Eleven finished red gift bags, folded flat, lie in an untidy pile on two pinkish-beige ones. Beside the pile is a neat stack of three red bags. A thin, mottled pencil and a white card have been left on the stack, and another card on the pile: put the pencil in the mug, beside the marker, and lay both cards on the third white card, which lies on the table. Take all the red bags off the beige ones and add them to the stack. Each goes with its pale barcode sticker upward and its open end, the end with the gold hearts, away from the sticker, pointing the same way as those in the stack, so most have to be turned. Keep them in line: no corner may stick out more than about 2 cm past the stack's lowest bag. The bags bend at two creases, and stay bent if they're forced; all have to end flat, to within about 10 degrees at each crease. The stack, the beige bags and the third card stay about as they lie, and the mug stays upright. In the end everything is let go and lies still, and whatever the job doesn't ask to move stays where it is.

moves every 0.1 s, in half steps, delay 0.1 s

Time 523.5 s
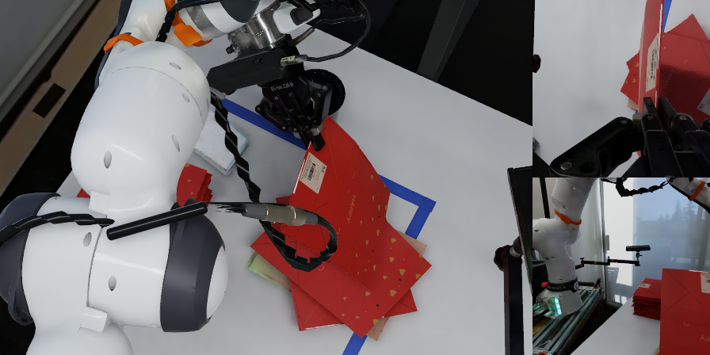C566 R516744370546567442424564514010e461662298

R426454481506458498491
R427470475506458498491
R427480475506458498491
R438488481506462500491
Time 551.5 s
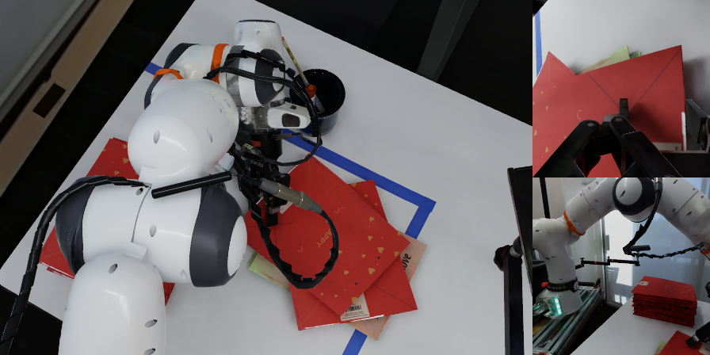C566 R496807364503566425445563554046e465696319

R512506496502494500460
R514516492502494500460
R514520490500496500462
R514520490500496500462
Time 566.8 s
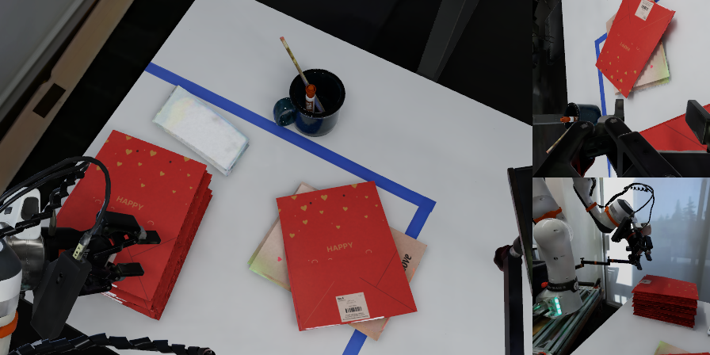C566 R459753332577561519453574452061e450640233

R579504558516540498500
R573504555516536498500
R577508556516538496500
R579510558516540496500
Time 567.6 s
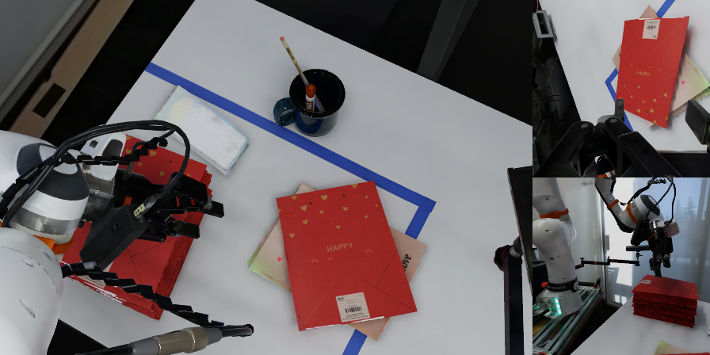C566 R479753344579561497440577478061e448640252

R579518556514538496505
R581520556514540496505
R573520553514538496500
R573526553514540496500
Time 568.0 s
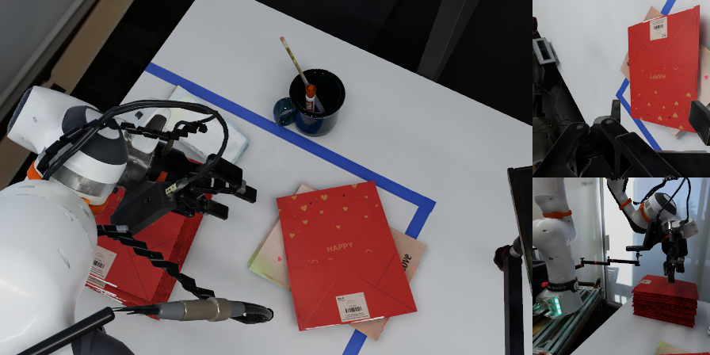C566 R491754350578561486437578494066e450642263

R573532553514544498500
R565532549512540498500
R569536551514542498500
R573538551514544498500
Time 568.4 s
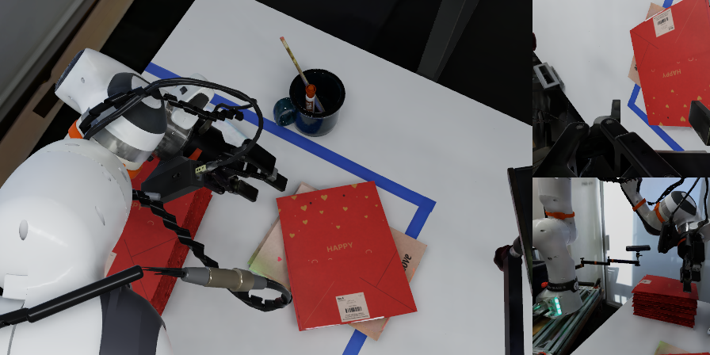C566 R502756357574562476438578509066e452646274

R567536547512540498500
R571542549512542498500
R573546551514544498500
R565546547512542498500
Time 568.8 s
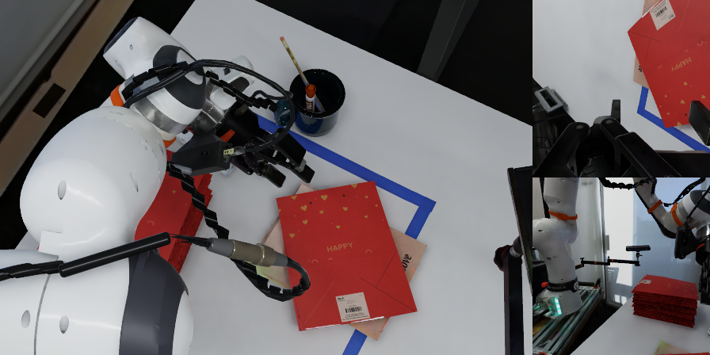C566 R512760363569564466441577524066e455651285

R569552549512542498500
R569556549512544498500
R563554545512542498500
R565562545512544498500
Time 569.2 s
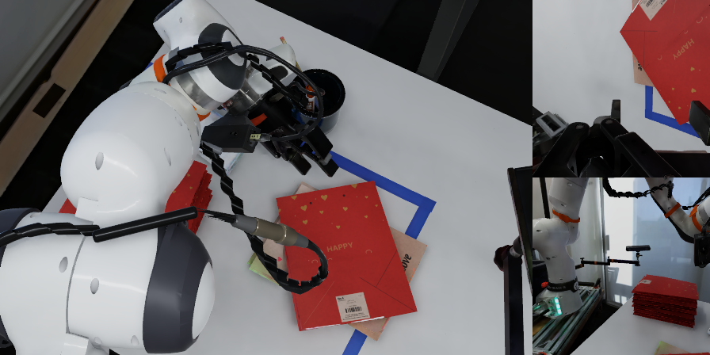C566 R521765368561567457446574539066e460659295

R567568547512544498500
R561566543512542498500
R561574541512542498500
R559582539512544498500
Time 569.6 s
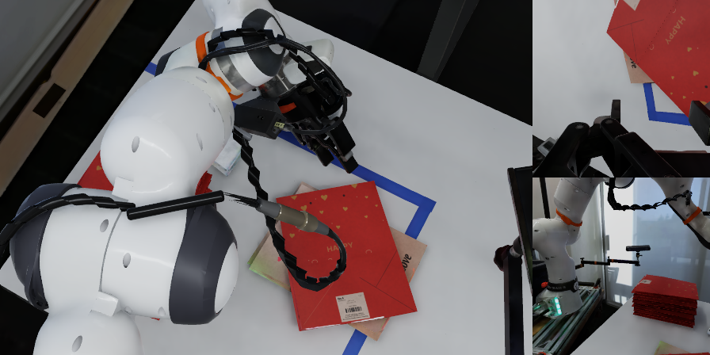C566 R530771374552570450454571553066e465670304

R553578535510542498500
R549588533510544498500
R543592529510544496500
R539592527510542496500
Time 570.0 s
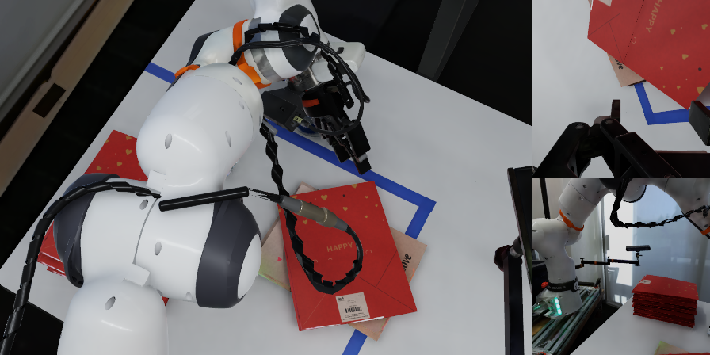C566 R537781378541573445464568564066e470682312

R530572519508532496500
R524566514506528496500
R516556508506526498500
R512552506506524498500
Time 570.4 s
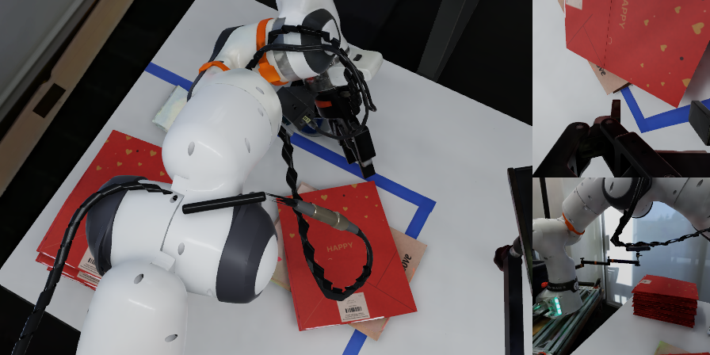C566 R540790381534575443473566570066e474695316

R512550502506522498500
R512546500506522496500
R512542496504520496500
R512540496504520496500
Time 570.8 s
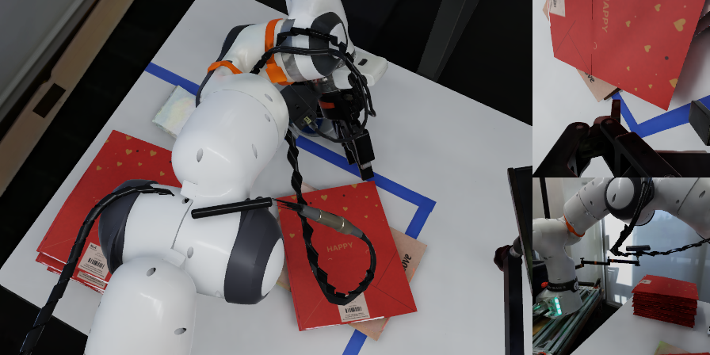C566 R540794382530576442478564573066e476701318

R512538494504518498500
R512538494504518498500
R512534492502516498500
R510528492502514498500
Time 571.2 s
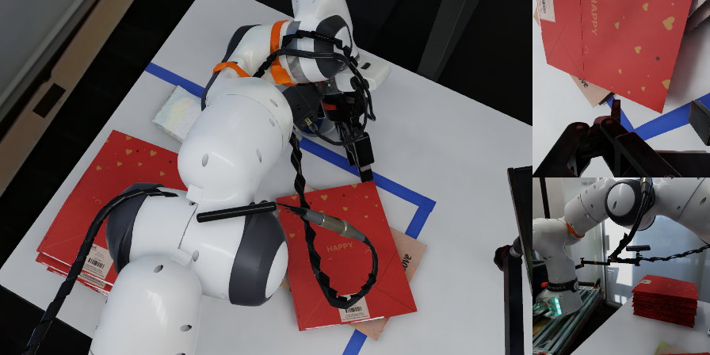C566 R541797382527577442481563575066e477704318

R508522492500512498500
R508520492500510498500
R508518490500510498500
R508518490502510498500
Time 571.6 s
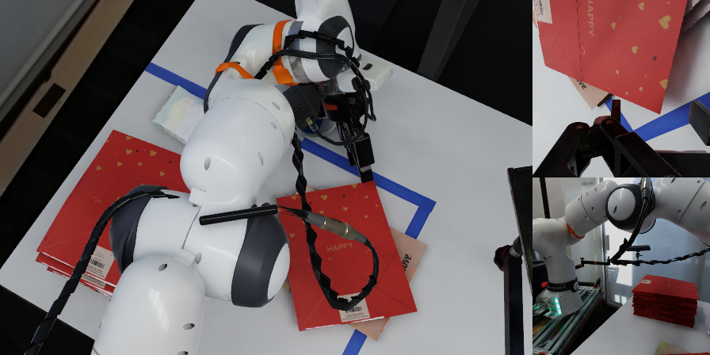C566 R541798382526577442482563575066e478707318

R508518490502508498500
R504512494
R500506500
R496502504
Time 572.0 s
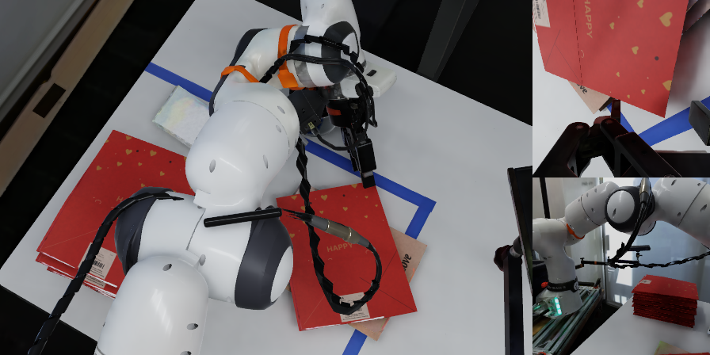C566 R542800381525577441486563576066e479708318

R496500504
hold
hold
hold
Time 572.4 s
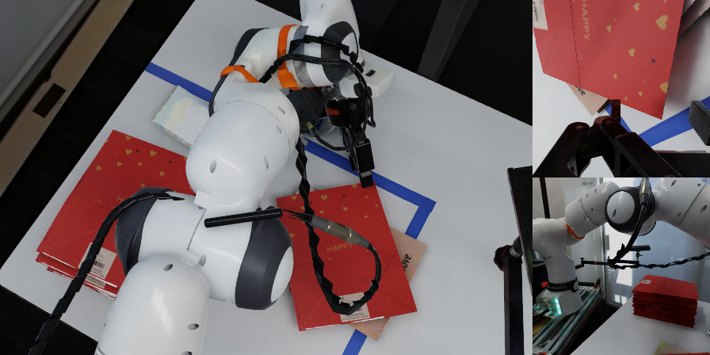C566 R542801381524577441486563576066e479708318

hold
R506518484
R509538468
R509548450
R509546438
R505524448
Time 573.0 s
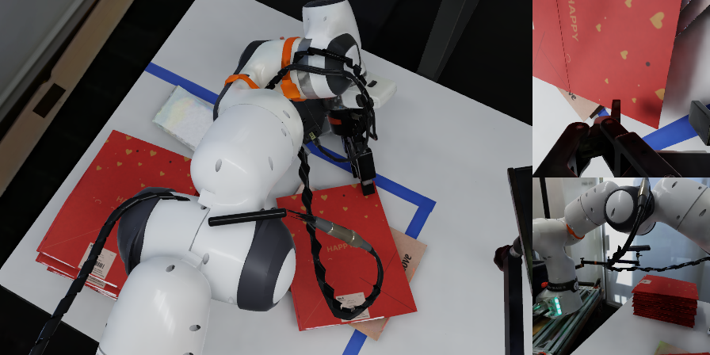C566 R543807379524578442486562577066e480708318

R501508458
R501508464
R501508470
R501508474494498498460
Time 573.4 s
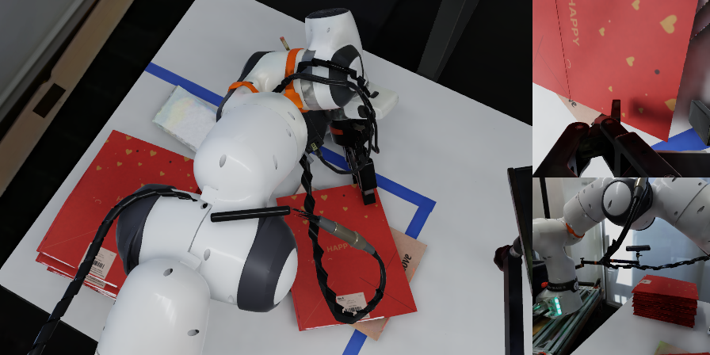C566 R543808376524578443486561578066e480704317

R502508476494498498460
R502508476496498498460
R502500482496498498460e496488498
R504496484496498496460
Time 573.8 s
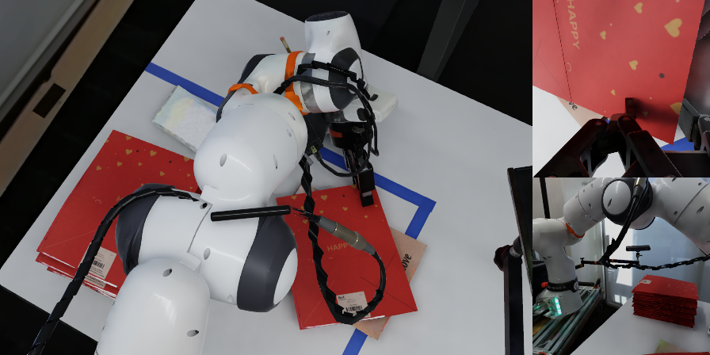C566 R543809375524578442485562577041e480703317

R502498484496500498462
R502504482496500498465
R502508482496500498465
R502508482496500498466
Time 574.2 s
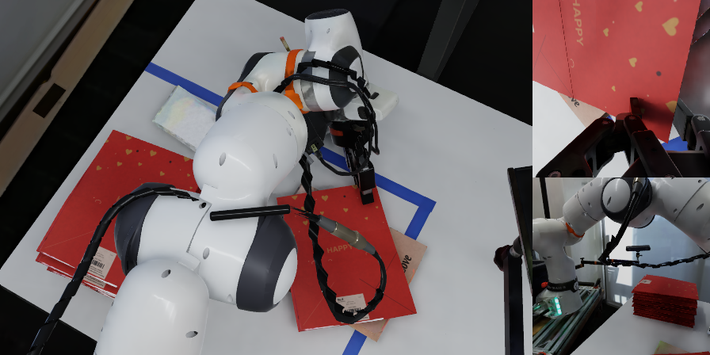C566 R543807375524578443486561578035e480702317

R502508484
R500508486
R500508488
R500506488
